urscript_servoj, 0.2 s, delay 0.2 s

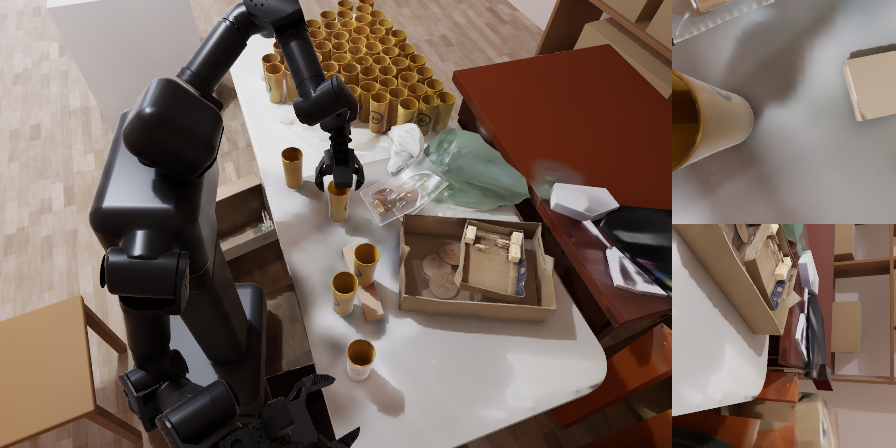R joints 8 -11 -56 -139 -3 55 78, 371 -429 239, 88 39 -26, 40 -91 0, 94. L joints 49 140 48 -124 67 57 -33, 385 188 123, 1 0 -100, -100 0 -1, 86. Camera 322 -656 1154, 4 57 -82, 100 -5 1
servoj([0.1398, -0.1997, -0.9722, -2.4320, -0.0548, 0.9528, 1.3550]) # right
rq_move(0) # right
servoj([0.8492, 2.4515, 0.8409, -2.1624, 1.1656, 0.9952, -0.5793]) # left
rq_move(24) # left

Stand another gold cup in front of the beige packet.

servoj([0.8704, 2.4542, 0.8423, -2.1575, 1.1597, 0.9917, -0.5715]) # left
rq_move(33) # left
